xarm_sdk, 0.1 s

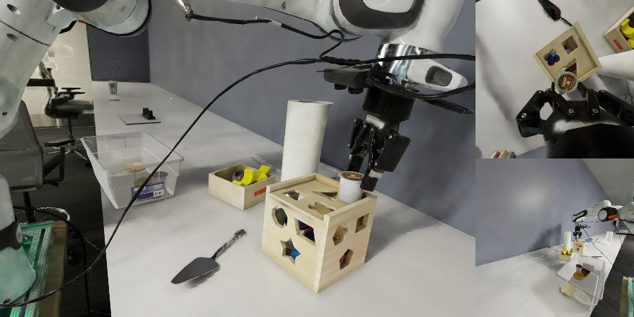R 618 -288 172, -17 8 -98, 39 92 1, 60. Camera 209 -628 359, 42 85 -31, 90 -43 5
arm.set_servo_cartesian([617.6, -288.0, 172.0, 179.6, -10.5, 157.0])
arm.set_gripper_position(582)

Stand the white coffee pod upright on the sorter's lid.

arm.set_servo_cartesian([619.6, -289.6, 176.8, 180.1, -10.1, 157.0])
arm.set_gripper_position(586)
